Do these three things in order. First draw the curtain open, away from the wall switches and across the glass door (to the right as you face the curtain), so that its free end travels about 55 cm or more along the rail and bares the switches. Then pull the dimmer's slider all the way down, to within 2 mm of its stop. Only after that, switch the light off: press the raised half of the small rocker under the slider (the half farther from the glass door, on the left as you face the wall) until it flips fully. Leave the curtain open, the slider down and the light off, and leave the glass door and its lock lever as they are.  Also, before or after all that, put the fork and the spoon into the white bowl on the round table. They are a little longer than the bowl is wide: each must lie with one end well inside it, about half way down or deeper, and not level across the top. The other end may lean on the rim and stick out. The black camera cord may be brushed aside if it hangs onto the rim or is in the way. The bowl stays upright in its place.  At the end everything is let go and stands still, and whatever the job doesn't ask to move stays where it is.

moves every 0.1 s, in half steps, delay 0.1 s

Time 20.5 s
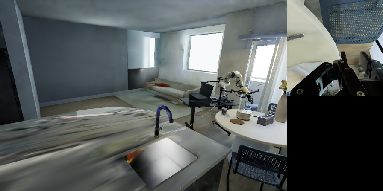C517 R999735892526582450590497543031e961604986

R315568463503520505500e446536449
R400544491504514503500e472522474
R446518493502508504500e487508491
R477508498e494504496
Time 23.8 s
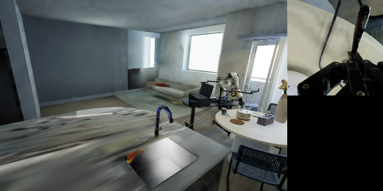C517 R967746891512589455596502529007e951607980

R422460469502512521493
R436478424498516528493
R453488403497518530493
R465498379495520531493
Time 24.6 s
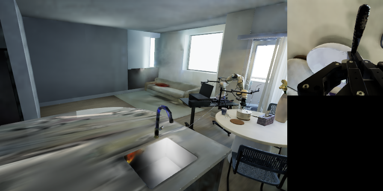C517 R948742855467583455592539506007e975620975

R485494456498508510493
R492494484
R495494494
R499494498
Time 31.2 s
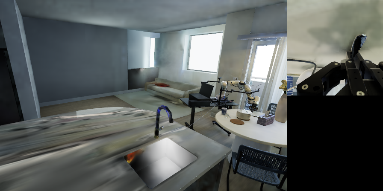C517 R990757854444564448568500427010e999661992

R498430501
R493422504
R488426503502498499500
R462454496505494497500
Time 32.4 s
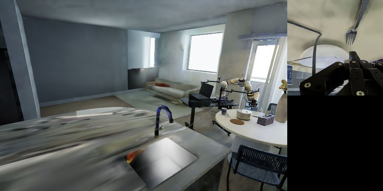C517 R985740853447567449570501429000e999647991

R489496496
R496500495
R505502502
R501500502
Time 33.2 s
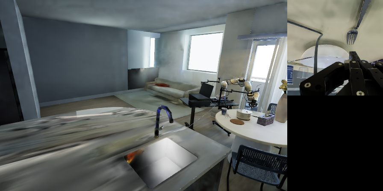C517 R983740853446567448570501429000e999647992

R506508499500500500530
R511518499500502500530
R521538497501504497528
R528552493501506497519
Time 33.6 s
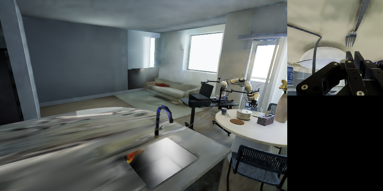C517 R986743853446567449569501428020e999649991

R523544493501504497510
R515528495
R506510499
hold
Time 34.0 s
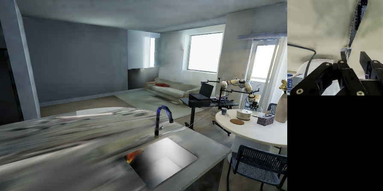C517 R989750852446568450568500427031e999654989

hold
hold
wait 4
R499514498
R498528496
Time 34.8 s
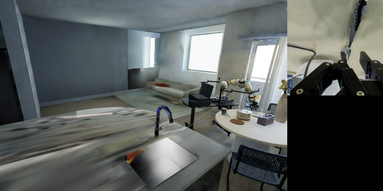C517 R989751852446568451568500426031e999655989

R498536496
R498532496
R499524498
R501518497
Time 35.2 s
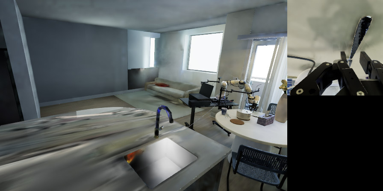C517 R988758852446568451568501426031e999659987

R501510497499502498470
R501502497500502500470
R498502501500500500472
R499504503500500500481
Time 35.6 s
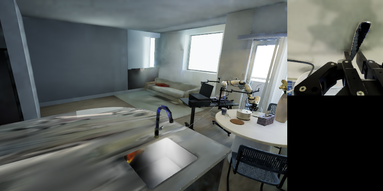C517 R989758851446568451567500426009e999660987

R499504503500500500491
R499504503500500500492
R499502503500500500492
R499502503500500500492
R499502503
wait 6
R499492503
R499480503
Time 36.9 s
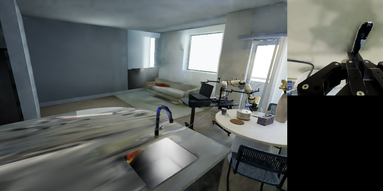C517 R988758852446568451567500426008e999659987

R500462500
R503444496
R499428498
R498418501
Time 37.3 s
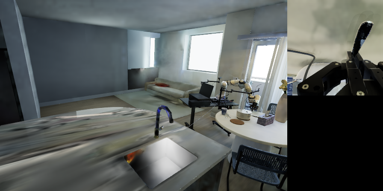C517 R989750852446569451567500426008e999654988

R484428499503496501492
R471446494504492500492
R439478485505486497492
R422496478506480495492
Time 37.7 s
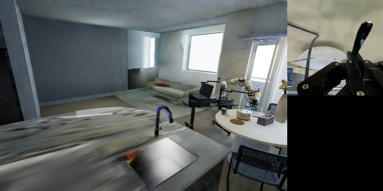C517 R983739851449570451571502429008e999644988

R408506476508478494492
R408502476510476493492
R419500480510478493492
R426500481508480494492
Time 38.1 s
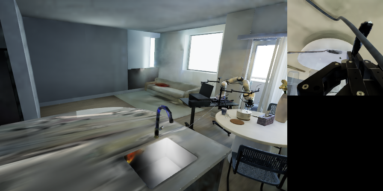C517 R963741847460576448581503442008e997637979

R451500486505486497492
R473500491503490496492
R496496495
R498492496
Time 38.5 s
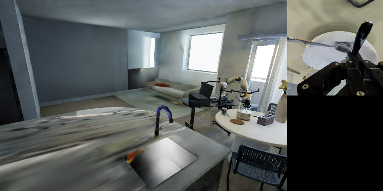C517 R955742845465578448585503448008e988633974

R498492496
R501492497
R498492496
R498492496
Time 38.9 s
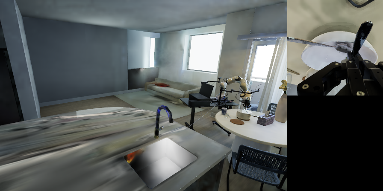C517 R956742845466578448585503448008e987632974

R496494497
hold
hold
hold
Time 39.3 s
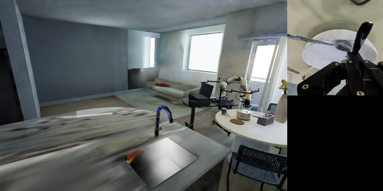C517 R955741845466578448586503448008e986632974

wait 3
R492496502501492506492
R484494503501482511492
R467488510504468518492
R455484513505456524492
R440488514505454524492
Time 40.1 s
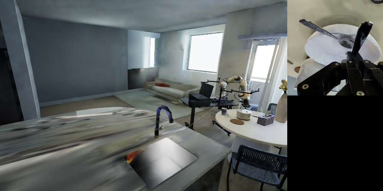C517 R949738846468575442594517470008e983630973

R437502517505454524492
R443512515506460522492
R451514513504464518492
R472522507503480510492
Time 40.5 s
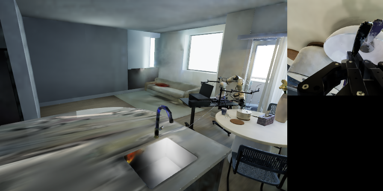C517 R936739849474572436594535501008e976629970

R488530503501494502492
R505530497
R505520496
R496510497500500500514
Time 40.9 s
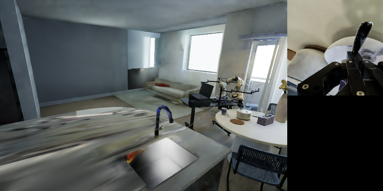C517 R935745850475573436593536504008e974631968

R499502498499500498513
R501498497497500499513
R502500499500500500505
hold
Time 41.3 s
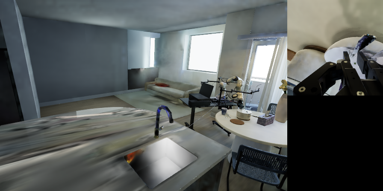C517 R935745849475572435593535504021e974632967

hold
hold
R504492507
R505482515
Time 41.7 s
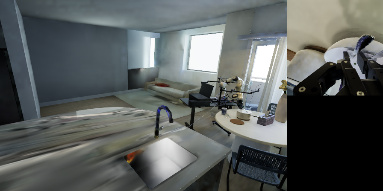C517 R935745849475572436593535504021e974631968

R510462531
R513450540
R515456562500500500519
R514470578500500500519
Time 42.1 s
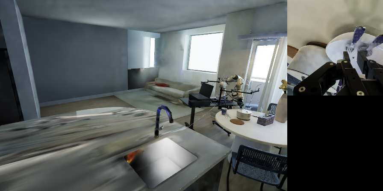C517 R938736857475573436594535504023e978623975

R521478599500504496540
R529474608503510492540
R543470615508520480540
R551468613510528471538
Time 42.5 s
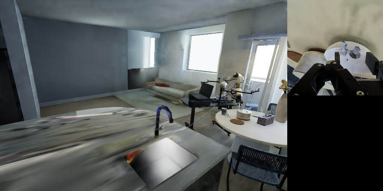C517 R944731878476576439596527496059e982612988

R549472596511526472529
R540478583508522476520
R526488554504516485512
R515492535503510492500
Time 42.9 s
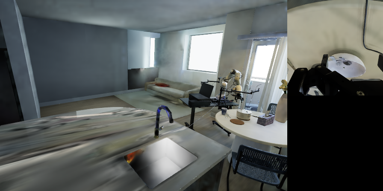C517 R953727896482583447598509482088e977599999

R502496513
R502498504
hold
hold
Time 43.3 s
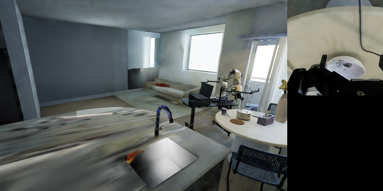C517 R954726897481583448597509479088e977597999

hold
hold
hold
hold
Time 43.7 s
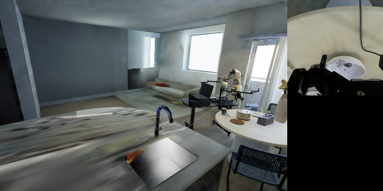C517 R954726897481583448597509479088e977597999

hold
hold
hold
hold
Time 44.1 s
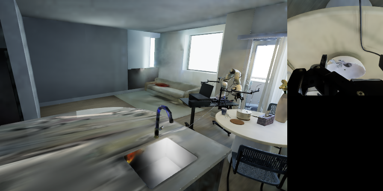C517 R954726897482583448597509479088e977597999

hold
hold
hold
hold
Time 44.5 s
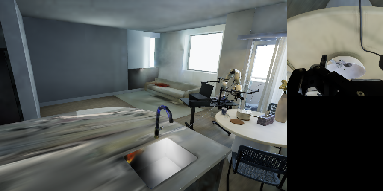C517 R954726897482583448597509479088e977597999

done
